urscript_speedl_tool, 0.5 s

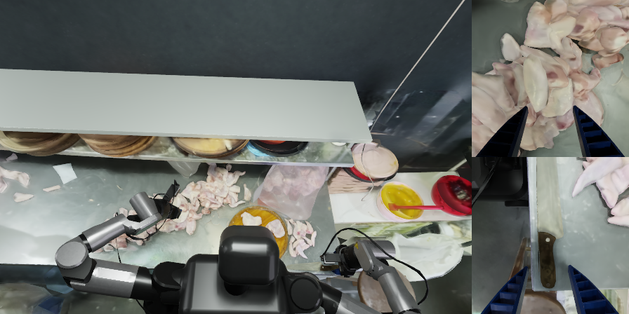R 460 1204 224, -18 98 1, 1 -1 100, 45. L -258 1147 455, 17 90 39, 92 0 -40, 52. Camera 1280, 2 84 55, 100 -2 0

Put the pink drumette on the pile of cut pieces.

speedl(in_tool([0.000, 0.000, 0.000, 0.00, 0.00, 0.00]), a=5) # right
rq_move(141) # right
speedl(in_tool([0.040, 0.049, -0.024, 0.08, -0.16, 0.06]), a=5) # left
rq_move(124) # left
